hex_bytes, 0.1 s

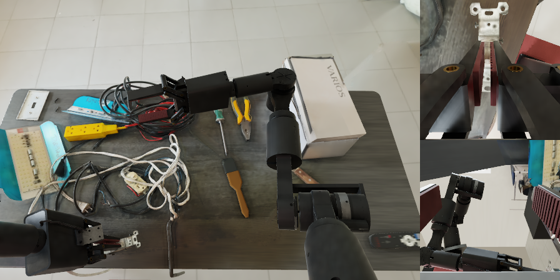R -171 520 341, -97 0 -24, 1 100 0, 84. L -222 668 71, 24 97 8, 33 0 -95, 6. Camera 764, 0 89 45, 100 0 0

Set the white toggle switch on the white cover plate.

8008008008008008000007DA6F271E82B7F5786FFF
